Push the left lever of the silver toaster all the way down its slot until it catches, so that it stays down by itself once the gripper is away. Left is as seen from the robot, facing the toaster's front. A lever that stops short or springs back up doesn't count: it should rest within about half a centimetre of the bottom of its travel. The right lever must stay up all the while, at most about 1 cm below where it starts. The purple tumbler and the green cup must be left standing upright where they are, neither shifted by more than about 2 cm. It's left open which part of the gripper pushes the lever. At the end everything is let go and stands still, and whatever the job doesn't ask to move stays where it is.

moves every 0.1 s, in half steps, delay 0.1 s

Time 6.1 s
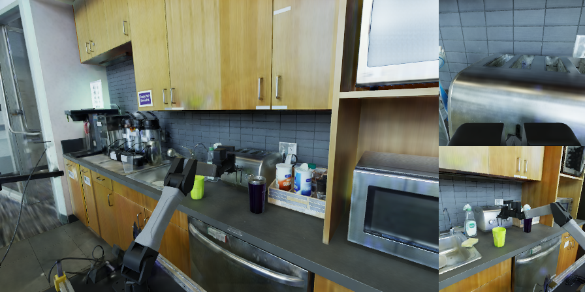C512 R515590540547503588588501453000

R497558493
R497560493493500505500
R497568493491500506500
R498574491488502508500
R498580491486502509500
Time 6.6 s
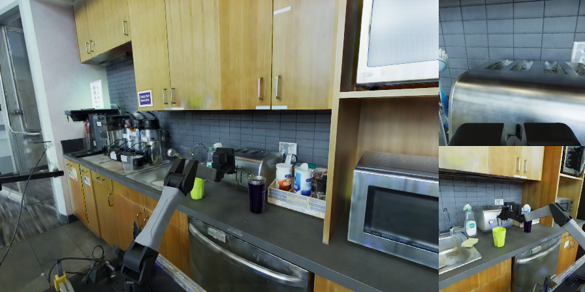C512 R515590540547496588588500453000

R498586491484502509500
R498588491482502511500
R498592491482502511500
R498598491479502512500
R496598491479502512500
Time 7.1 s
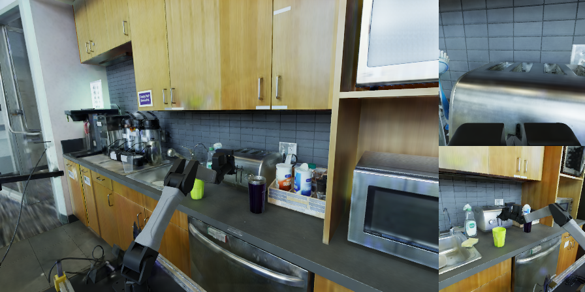C512 R515590540547492588588500453000

R497598493479500514500
R497598493477500514500
R497598493477502514500
R497598493477502514500
R497596493477502514500
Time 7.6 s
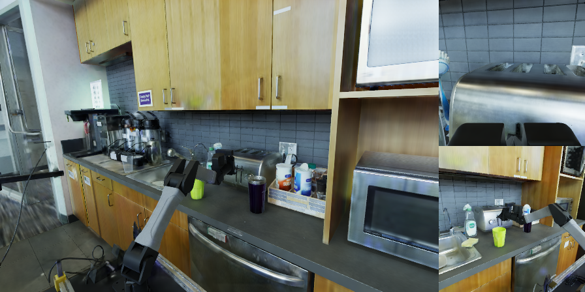C512 R515590540547491588588500453000

R497592493477500514500
R499578496479500512500
R499562496484500509500
R501542496489500506500
R501520496493502503500
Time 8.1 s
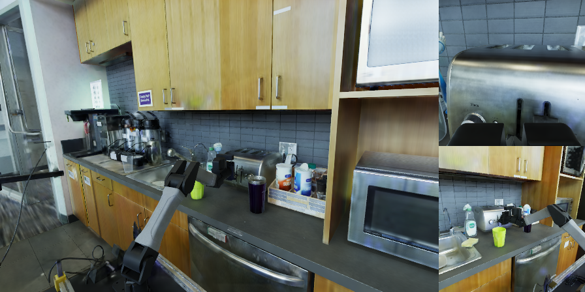C512 R514600539547500588588500453000

R500512498
R499536494486502507500
R496556489477500512500
R496556489477500512500
R495570485473500515500
R494580480468500518500
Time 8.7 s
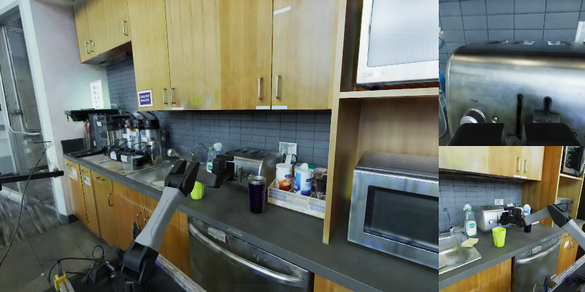C512 R514601539547502588588500453000

R492586478466500520500
R492586478466500518500
R491590476466500520500
R489594473466502520500
R489596473464502519500
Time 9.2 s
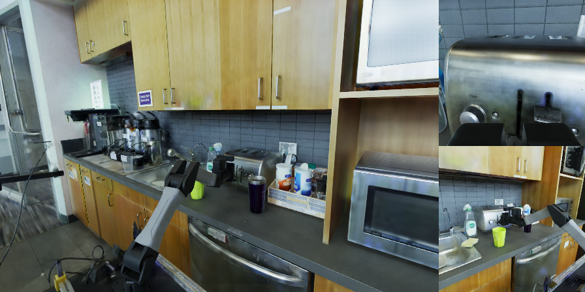C512 R514603539547506588588500453000

R489596471464502519500
R489592471466502520500
R489588471466502518500
R489584471468502518500
R489582471468502518500
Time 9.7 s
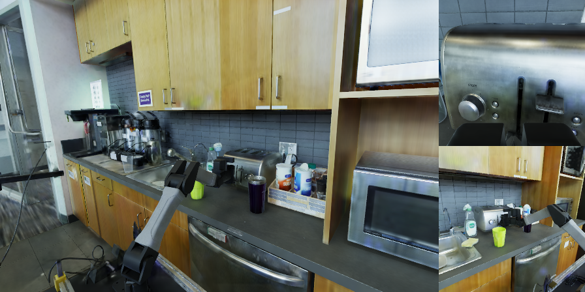C512 R513606538547512588588500453000

R489582471468502518500
R489582471468502516500
R489582471468502516500
R489582471468502516500
R489582471470502517500
R489582471468502516500
R489582471468502516500
R489582471468502516500
R496546481482502511500
R500508490495502503500
R504472499507502495500
R509438508518502489500
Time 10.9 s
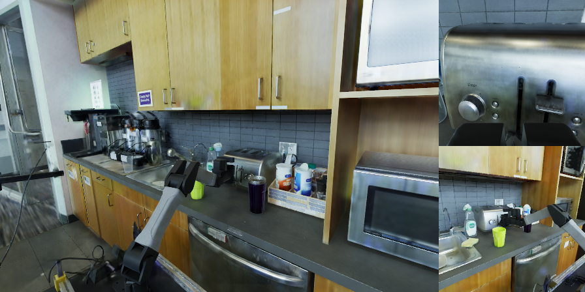C512 R513606538546512588588500453000

R507414504518502491500
R507388497516502493500
R496376479511502494500
R487364461509502496500
R477360442507502497540
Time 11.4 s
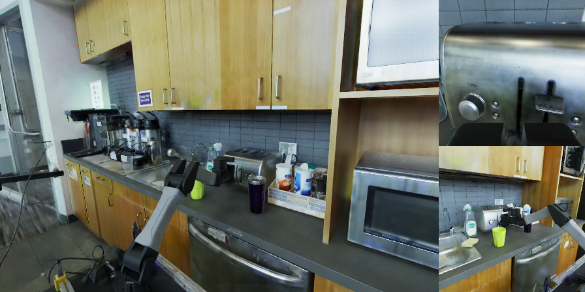C512 R513606537546515587588500453000

R484358456514502493540
R498350481525502489540
R506346499532502484540
R510350502532502484527
R509348504534502482516
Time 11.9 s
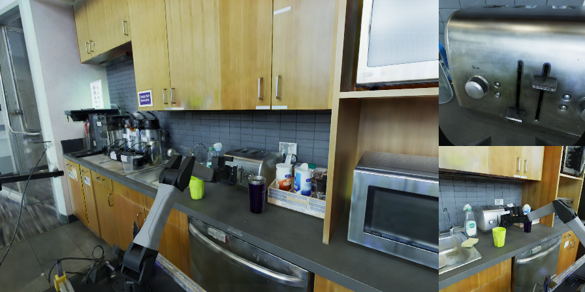C512 R509607530545527585588500453067

R509344504536502483500
R509346506534502482500
R500356490529502485500
R492382478523500488500
R494424478516500493500
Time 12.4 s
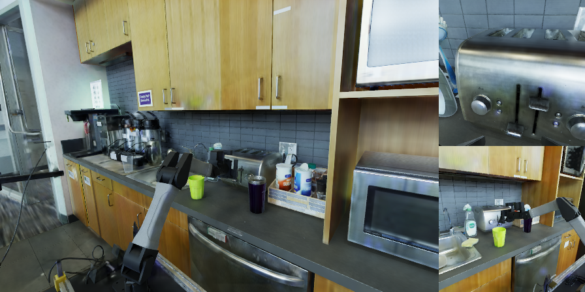C512 R509597530546520586588501453074

R490470478505500497500
R489506482
R488524479493500505500
R490518480493500503500
R491502482
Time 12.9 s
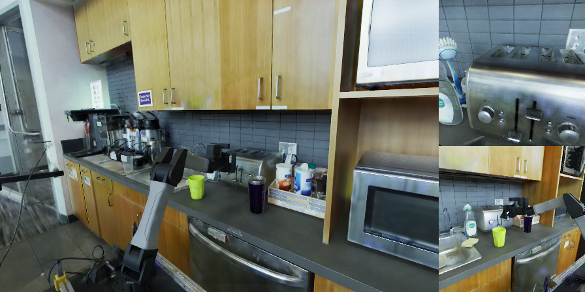C512 R507586525547515587588501453074

R493496484
R493496484498500502500
R493500484
R493504484
R494510487
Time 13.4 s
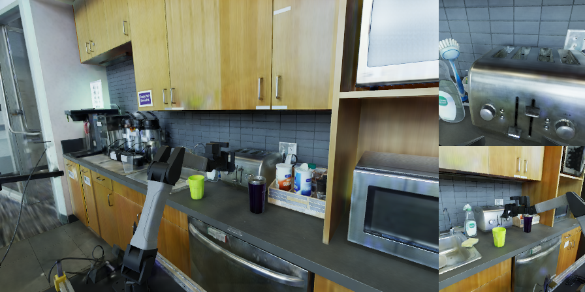C512 R505584522547515587588501453074

R496512491
R497514495
R498514498
R498512498
R501512496
R498512498
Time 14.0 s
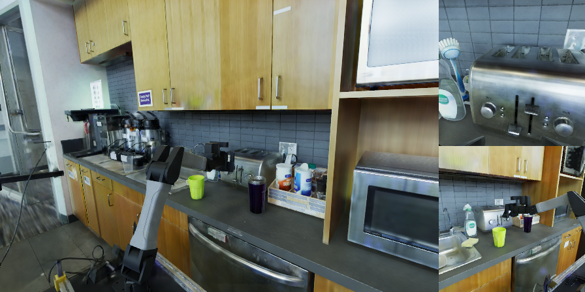C512 R505584521546516587588501453074

R500506498
hold
hold
hold
hold
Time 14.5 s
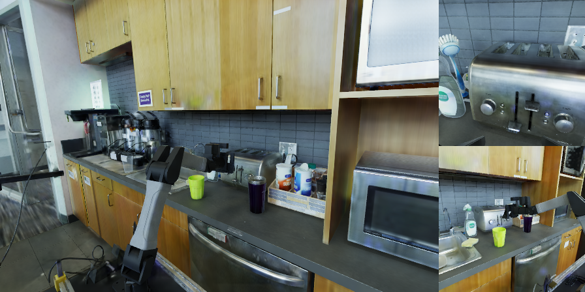C512 R504586521546517587588501453074

hold
hold
hold
hold
hold
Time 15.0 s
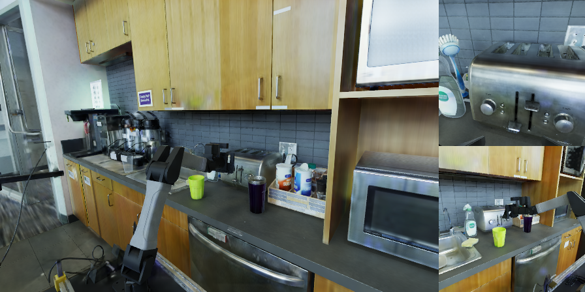C512 R504586521546517587588501453074

hold
hold
hold
hold
hold
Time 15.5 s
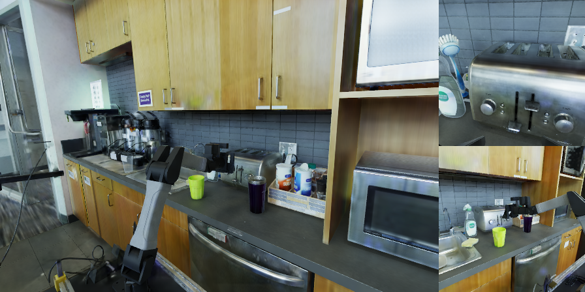C512 R504586521546517587588501453074

done
